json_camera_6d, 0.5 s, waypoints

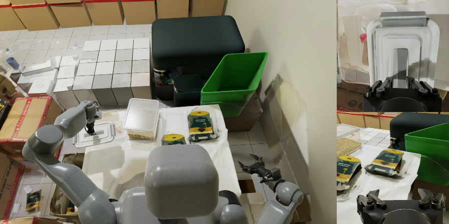R 438 266 1159, -33 -31 89, 90 -38 20, 89. L -486 135 1297, -18 48 86, 22 87 -44, 29. Camera 1346, -2 -54 -84
{"right": {"position": [0.438, 0.266, 1.159], "rotation": [-0.278, -0.870, -0.406, 0.902, -0.382, 0.203], "gripper": 0.089}, "left": {"position": [-0.486, 0.135, 1.297], "rotation": [0.959, -0.112, 0.261, 0.222, 0.868, -0.445], "gripper": 0.029}}

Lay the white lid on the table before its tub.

{"right": {"position": [0.438, 0.266, 1.159], "rotation": [-0.278, -0.870, -0.406, 0.902, -0.382, 0.203], "gripper": 0.089}, "left": {"position": [-0.471, 0.223, 1.316], "rotation": [0.964, -0.101, 0.245, 0.208, 0.862, -0.462], "gripper": 0.015}}
